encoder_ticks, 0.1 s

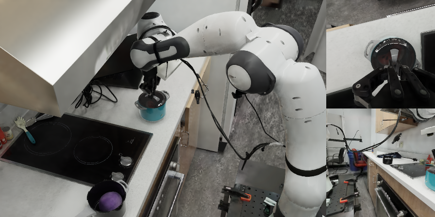R joints -16 23 -14 -99 6 123 -20, 578 -313 294, 0 -1 -100, 21 98 -1, 12. Camera 195 696 1176, 24 -71 -66, -95 -31 0
1866,2314,1887,918,2119,3442,1820,12

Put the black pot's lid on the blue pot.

1868,2311,1884,913,2119,3442,1819,0
